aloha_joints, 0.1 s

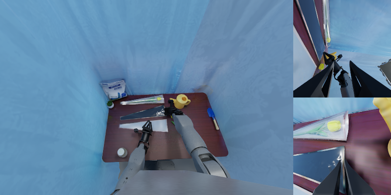R joints -9 -2 9 51 -13 -21 13, 604 -114 21, 60 34 -73, 18 -94 -29, 9. L joints -13 0 -16 -61 96 7 47, 445 41 109, 96 -27 9, -3 23 97, 42. Torso joints -59. Base. Head 0 60. Camera 161 59 982, 51 0 -86, 0 -100 -1
[-0.232, 0.003, -0.287, -1.061, 1.673, 0.117, 0.825, 0.46, -0.159, -0.042, 0.163, 0.895, -0.219, -0.367, 0.220, 0.11, -0.059, 0.000, 0.000, 0.000, 0.000, 1.041]

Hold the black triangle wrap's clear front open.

[-0.232, 0.003, -0.287, -1.061, 1.673, 0.117, 0.825, 0.47, -0.133, -0.011, 0.163, 0.927, -0.219, -0.374, 0.168, 0.05, -0.059, 0.000, 0.000, 0.000, 0.000, 1.041]
